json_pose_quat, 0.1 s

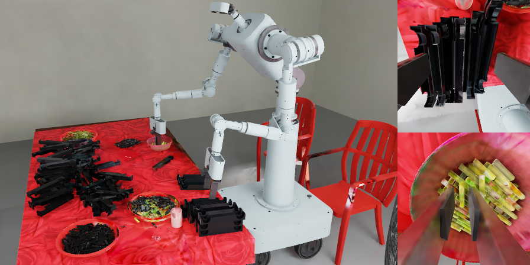R 373 -585 42, 0 1 -100, 26 -97 -1, 18. L 374 327 160, 14 -2 -99, -14 -99 0, 88. Camera 927 1671 964, -33 -88 -34, -94 35 0
{"right": {"position": [0.373, -0.585, 0.042], "rotation": [0.003, -0.991, -0.132, -0.001], "gripper": 0.018}, "left": {"position": [0.374, 0.327, 0.160], "rotation": [0.004, 0.995, -0.069, 0.070], "gripper": 0.088}}

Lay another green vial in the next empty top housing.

{"right": {"position": [0.373, -0.585, 0.038], "rotation": [0.001, -0.991, -0.135, -0.001], "gripper": 0.017}, "left": {"gripper": 0.087}}
